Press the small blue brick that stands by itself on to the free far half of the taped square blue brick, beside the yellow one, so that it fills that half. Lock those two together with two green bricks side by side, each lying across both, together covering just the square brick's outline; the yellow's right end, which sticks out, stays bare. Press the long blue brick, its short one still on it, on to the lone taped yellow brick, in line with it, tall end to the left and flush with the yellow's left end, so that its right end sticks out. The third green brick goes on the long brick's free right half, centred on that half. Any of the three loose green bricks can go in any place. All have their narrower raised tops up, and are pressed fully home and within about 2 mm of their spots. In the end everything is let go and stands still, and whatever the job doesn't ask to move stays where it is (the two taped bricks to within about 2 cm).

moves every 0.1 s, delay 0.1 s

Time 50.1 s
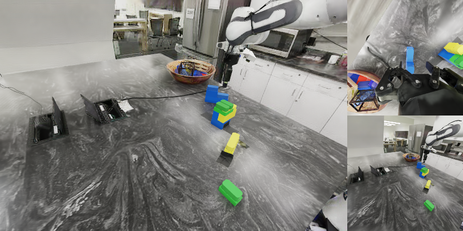C535 R576595454498600500475499403081e631503350

R496495507500502497500
R496495506500502497500
R497496506500502497500
R497497506500502498500
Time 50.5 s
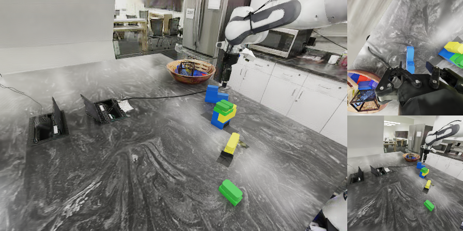C535 R576594455499600499474499403081e631504350

R497498505
R498499503
hold
hold
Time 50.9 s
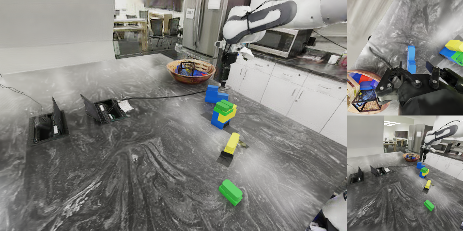C535 R575594456501600499473500404081e629505351

hold
R501499499
R501499498
R501500498
R501500498
R501500498
R501500498
R501500498
R501507498500500500479
R501514497500500500479
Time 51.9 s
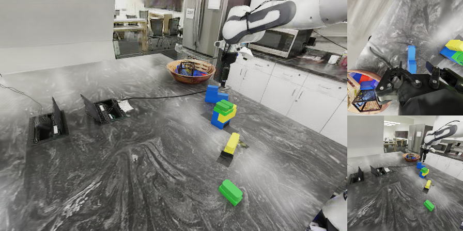C535 R575594457501600500472500404079e629506352

R501529497500500500482
R500541498501500500492
R498549501
R497551502
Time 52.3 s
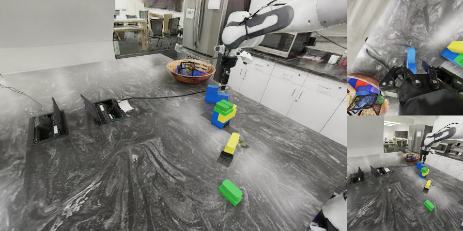C535 R576600455502600498472499404059e628506352

R495545502
R495538502
R495527503501499503500
R495519503501499503500
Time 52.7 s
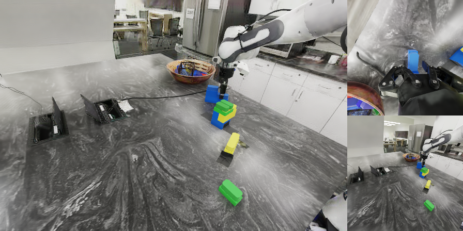C535 R577613455503600498471499404059e626509354

R495511503501498503500
R495507503501498503500
R495505503502498503500
R496504503502498502500
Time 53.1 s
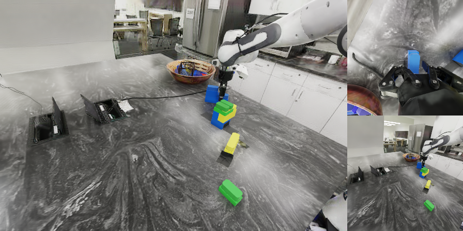C535 R576616455503600498471499404059e625510354

R496504503501498502500
R496504503501498502500
R497504502
R499503502
